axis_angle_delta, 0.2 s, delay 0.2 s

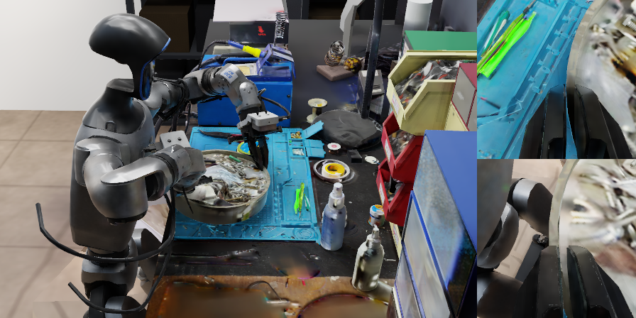R 101 -28 85, -29 62 -72, 91 41 -2, 4. L 280 75 74, 26 -64 -73, -90 -43 5, 5. Camera 269 -923 729, -4 84 -54, 100 4 0

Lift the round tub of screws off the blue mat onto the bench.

right position: 0.1 0.5 0.6; rotation: 0.94 -0.33 0.05 2.3; gripper: 0.0
left position: 0.7 -0.3 1.3; rotation: -0.38 -0.92 -0.10 3.8; gripper: 0.0
